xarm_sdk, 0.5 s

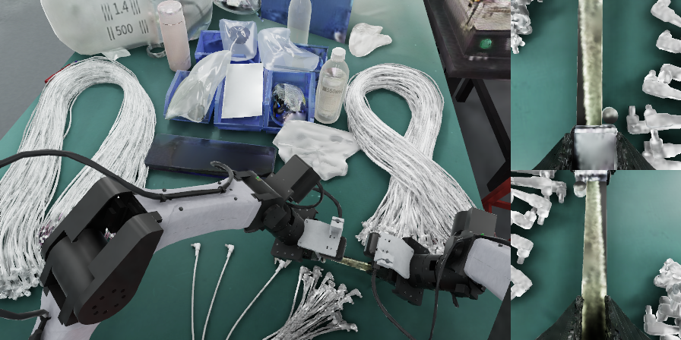R 326 -244 32, 29 59 -75, 95 -22 20, 16. L 349 -129 31, 5 -55 -84, -95 22 -21, 28. Camera 1 -59 716, 61 8 -79, 14 -99 0
right.set_servo_cartesian([326.2, -244.1, 31.7, 165.0, -39.0, 86.6])
right.set_gripper_position(144)
left.set_servo_cartesian([349.5, -129.5, 31.4, -166.2, -30.6, -110.3])
left.set_gripper_position(254)

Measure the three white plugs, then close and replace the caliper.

right.set_servo_cartesian([328.5, -240.4, 34.2, 163.1, -39.8, 88.3])
right.set_gripper_position(0)
left.set_servo_cartesian([349.8, -140.7, 33.5, -165.9, -32.8, -110.6])
left.set_gripper_position(0)
